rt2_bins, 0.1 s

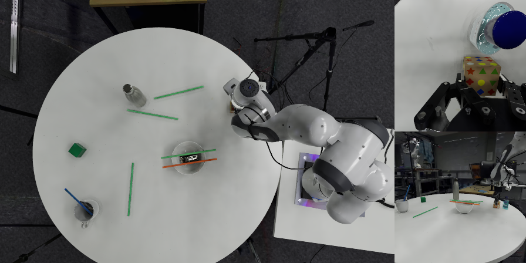R 420 -301 37, 0 0 -100, -9 100 0, 54. Camera 570 -38 1389, 1 -9 -100, -99 -14 0

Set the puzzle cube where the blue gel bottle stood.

0 128 128 128 128 128 128 58
